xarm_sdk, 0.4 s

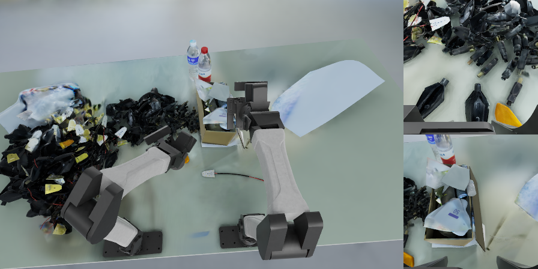R 335 -204 216, 72 -1 -70, -3 -100 -2, 74. L 288 88 56, 59 41 -70, 54 -84 -4, 58. Camera -97 -44 844, 53 -2 -85, -6 -100 -2
right.set_servo_cartesian([335.4, -204.4, 216.2, -178.6, -45.8, -2.5])
right.set_gripper_position(845)
left.set_servo_cartesian([287.8, 87.7, 55.7, -176.7, -45.5, 30.2])
left.set_gripper_position(663)

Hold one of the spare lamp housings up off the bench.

right.set_servo_cartesian([335.4, -204.4, 216.1, -178.6, -45.8, -2.5])
left.set_servo_cartesian([315.3, 96.7, 38.6, -178.5, -44.6, 28.5])
left.set_gripper_position(701)
